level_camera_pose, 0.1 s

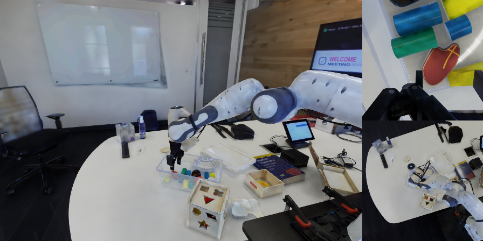R -18 587 846, 1 100 0, -54 0 -84, 61. Camera 664, 1 35 94, 100 -2 0
R496647461501600500446500416061

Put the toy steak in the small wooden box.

R496647462501600500446500416062
